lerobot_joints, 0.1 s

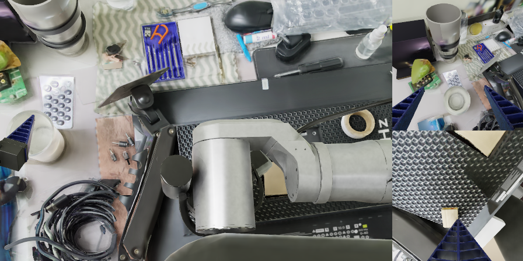R joints -61 -25 72 -109 -55 90 55, 214 12 70, 0 0 -100, -78 -63 0, 0. L joints 25 37 26 -141 57 60 95, 334 318 223, 76 -23 -61, -26 -96 3, 103. Camera 144 25 896, 24 1 -97, 3 -100 0
{"right_j1.pos": -61.1, "right_j2.pos": -24.5, "right_j3.pos": 72.3, "right_j4.pos": -109.4, "right_j5.pos": -55.3, "right_j6.pos": 90.2, "right_j7.pos": 55.2, "right_grip.pos": 0, "left_j1.pos": 25.4, "left_j2.pos": 37.1, "left_j3.pos": 25.9, "left_j4.pos": -141.5, "left_j5.pos": 57.0, "left_j6.pos": 59.5, "left_j7.pos": 95.4, "left_grip.pos": 100}

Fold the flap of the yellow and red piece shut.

{"right_j1.pos": -61.1, "right_j2.pos": -24.5, "right_j3.pos": 72.8, "right_j4.pos": -108.9, "right_j5.pos": -55.1, "right_j6.pos": 89.8, "right_j7.pos": 55.2, "right_grip.pos": 0, "left_j1.pos": 25.4, "left_j2.pos": 37.1, "left_j3.pos": 25.9, "left_j4.pos": -141.5, "left_j5.pos": 57.0, "left_j6.pos": 59.5, "left_j7.pos": 95.4, "left_grip.pos": 100}
